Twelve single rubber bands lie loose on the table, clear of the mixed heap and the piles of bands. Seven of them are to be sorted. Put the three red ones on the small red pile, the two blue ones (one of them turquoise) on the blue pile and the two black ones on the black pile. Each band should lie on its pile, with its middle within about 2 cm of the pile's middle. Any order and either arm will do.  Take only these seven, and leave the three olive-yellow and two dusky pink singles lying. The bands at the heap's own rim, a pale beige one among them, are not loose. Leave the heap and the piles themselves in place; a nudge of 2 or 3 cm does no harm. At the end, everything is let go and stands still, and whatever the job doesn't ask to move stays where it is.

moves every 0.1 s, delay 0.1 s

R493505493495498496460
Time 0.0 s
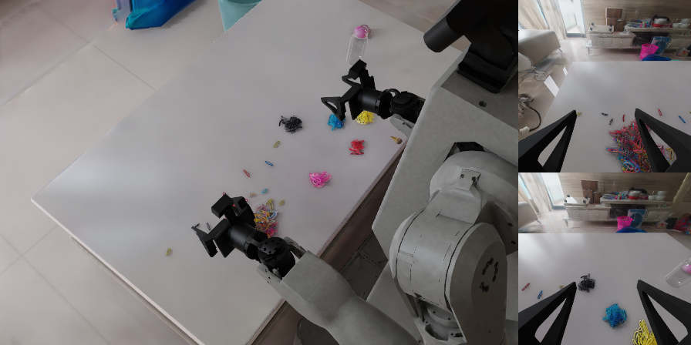C559 R550761475430536561565498576089e668752369 L472762383431536563566498575089e595751281

R486511486490495492460 L501500502
R481509484489493490460 L501499502
R480504486489493490471 L501499502
R483503489489494489486
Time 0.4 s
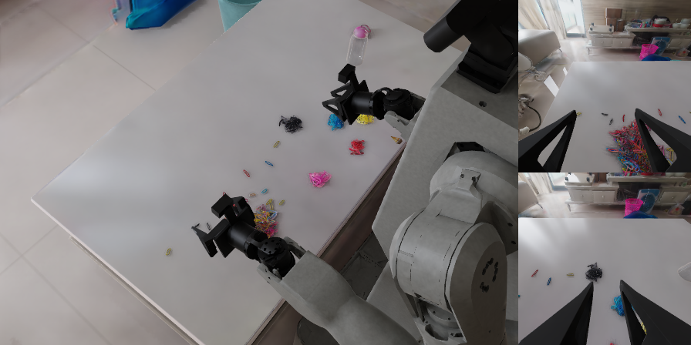C559 R546766470432553551560500580034e665754373 L472762383431536563566498575089e595751281

R484503489489494490500
R487503491491495492500
R492500497496497496500
R496504497496496493500e540486594
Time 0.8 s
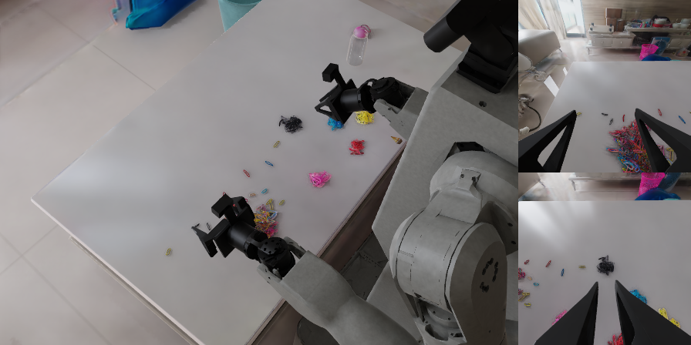C559 R541767466435565539555505583025e662756385 L472762383431536563566498575089e595751281

R495507494494495491500e535481605
R493508493493494489500e527475616
R492509491492493487500e519470620
R493511492491493485500e510467619
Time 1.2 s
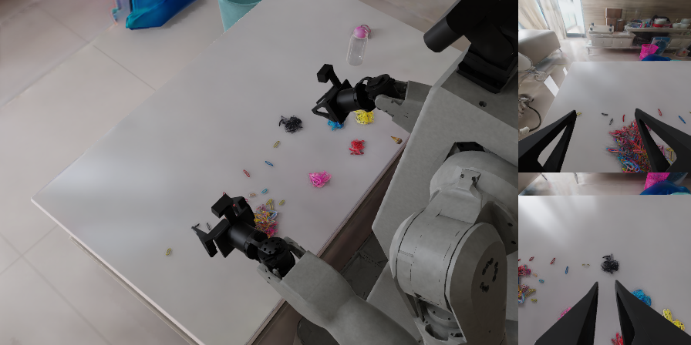C559 R538767464436569534552507585025e670753405 L472762383431536563566498575089e595751281

R494512492490493483500e502465615
R495513494490493482500e494463609
R495512495491493482500e487463600
R495510497492493482500e481464590
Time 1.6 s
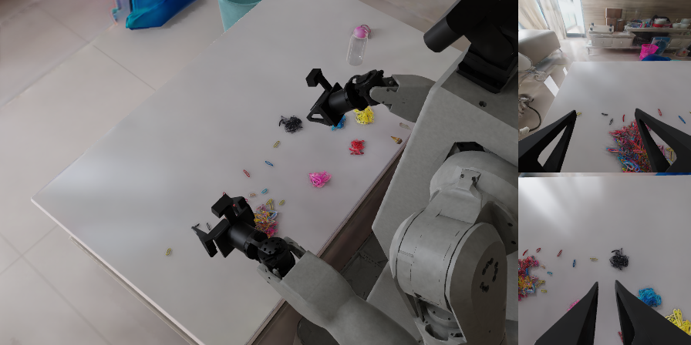C559 R535770459442578523548510587025e671747428 L472762383431536563566498575089e595751281

R493509498493494483500e476467578
R491508497493494485500e472469568
R489507496493494486500e468472560
R487507495493494486500e465474553
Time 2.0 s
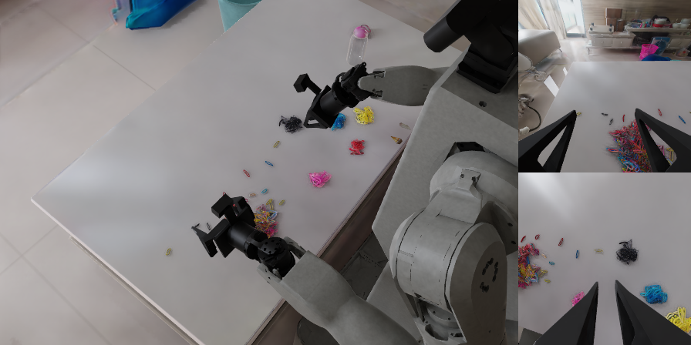C559 R533773456453587512543510590025e666740448 L472762383431536563566498575089e595751281

R484507493495495489500e464472551
R480508490496496491500e462468552
R478509488498498494500e463473543
R476509488499499496500e464478535
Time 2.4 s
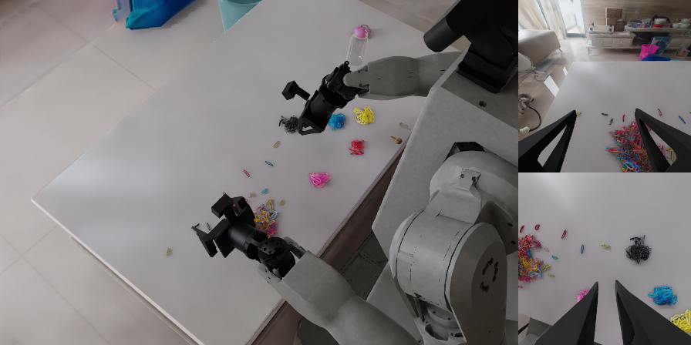C559 R530777452461592505540512591025e658733461 L472762383431536563566498575089e595751281

R475510488e465483527
R475509488e467489519
R476507489e471493513
R478504490
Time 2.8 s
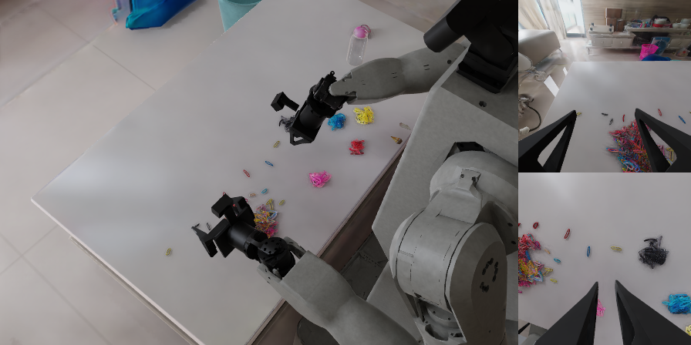C559 R524782448465594505540510591025e649728469 L472762383431536563566498575089e595751281

R480502488
R482506485e478497505
R484509485e478494508
R482505491
